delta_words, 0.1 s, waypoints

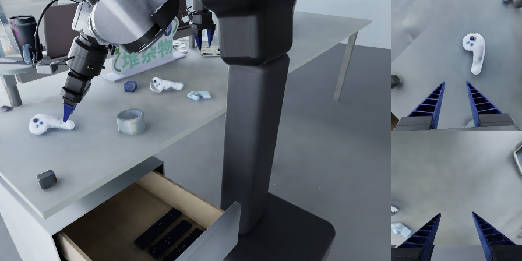R 41 382 1398, 0 100 1, 61 -1 79, 71. L -371 411 777, -50 86 -2, -3 0 100, 49. Camera 754, 0 51 86, 100 0 0

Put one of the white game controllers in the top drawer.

R right 0 tipaway 0 open 1 L left 44 away 31 tipaway 0 open 1
